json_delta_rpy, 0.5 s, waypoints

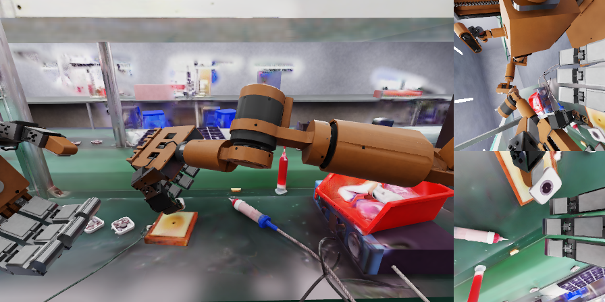R 533 123 66, 10 -46 -88, -99 3 -12, 37, tips -135 -52 132, -144 -103 128, -111 -123 127, -89 -148 114. L 357 240 224, -13 -93 35, -56 -22 -80, 69, tips -131 54 133, -163 133 128, -137 160 128, -111 184 116. Base. Camera 72 1 364, 94 0 -35, 0 -100 0

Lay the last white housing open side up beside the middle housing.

{"right": {"position": {"x": 2.7, "y": -1.1, "z": 4.0}, "rotation": {"roll": 2.4, "pitch": 1.2, "yaw": -1.0}, "grip": 0.32, "index": {"index_x": -0.6, "index_y": -0.5, "index_z": 0.1}, "middle": {"middle_x": 0.5, "middle_y": 0.4, "middle_z": 0.0}}, "left": {"position": {"x": -0.1, "y": 0.0, "z": 0.0}, "grip": 0.56, "index": {"index_x": -0.4, "index_y": 0.4, "index_z": 0.0}, "middle": {"middle_x": -0.1, "middle_y": 0.1, "middle_z": 0.0}, "ring": {"ring_x": -0.5, "ring_y": 0.5, "ring_z": -0.1}}}
